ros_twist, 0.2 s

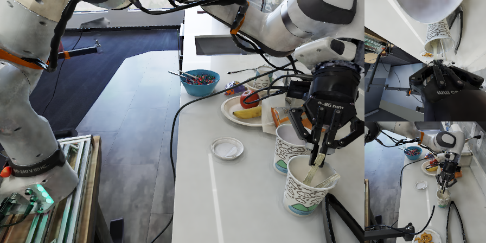R 583 -304 159, -48 -55 -68, 76 -64 -2, 9. Camera 292 -540 446, 17 82 -55, 97 -23 -4

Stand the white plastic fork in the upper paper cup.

twist: {linear: {x: -0.001, y: -0.001, z: -0.029}, angular: {x: -0.01, y: 0.03, z: 0.02}}
gripper: {position: 0.000}
